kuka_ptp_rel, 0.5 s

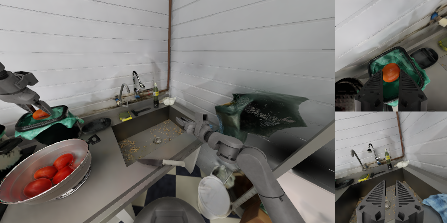R joints -65 -22 -2 -144 46 -48 -12, 560 -63 126, 86 44 -25, 38 -89 -25, 34. L joints -109 75 152 -70 -75 77 -13, 484 717 220, 33 30 -89, 20 -95 -25, 60. Base. Camera 48 25 514, 84 -1 -54, 0 -100 1

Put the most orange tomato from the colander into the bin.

R: GRIP(35.9)
L: PTP_REL {A1 25.43, A2 -7.81, A3 -5.56, A4 20.36, A5 -10.93, A6 -8.46, A7 -4.86}
L: GRIP(58.1)
